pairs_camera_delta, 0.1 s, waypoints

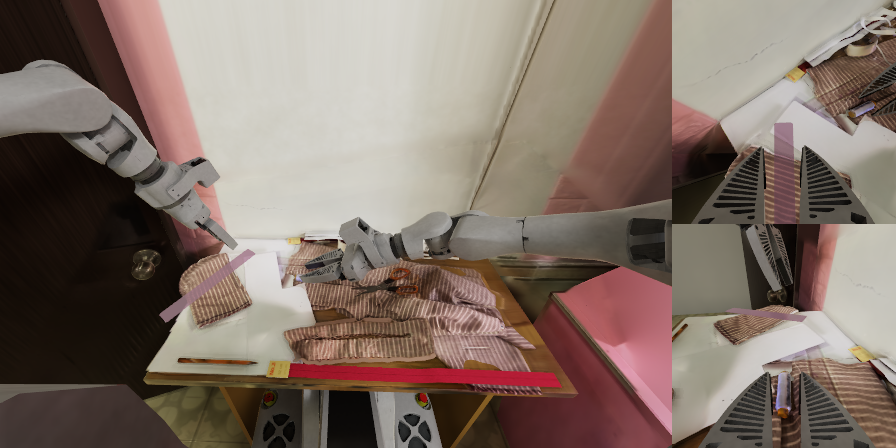R -72 124 707, -85 31 43, 20 -58 79, 36. L -282 41 691, 25 56 79, 79 35 -50, 48. Base. Camera 549, 0 -81 -58

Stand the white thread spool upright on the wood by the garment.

R: position x=+0 y=+4 z=+3 rotation rx=+0.0 ry=+1.1 rz=+0.9 grip=-6 | L: position x=+0 y=+1 z=+0 rotation rx=+0.3 ry=+0.0 rz=+0.0 grip=+2 | base forward=+0 left=+0 turn_left=+0.0
